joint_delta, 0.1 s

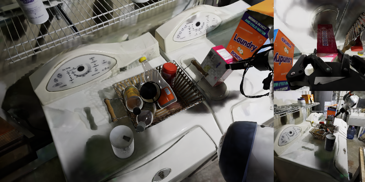R joints 2 23 -55 -105 69 117 -84, 566 -404 164, 64 21 -74, -11 98 18, 66. Camera 197 179 773, 53 -20 -83, -36 -93 0

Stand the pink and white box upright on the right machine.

R573469484467446598449460
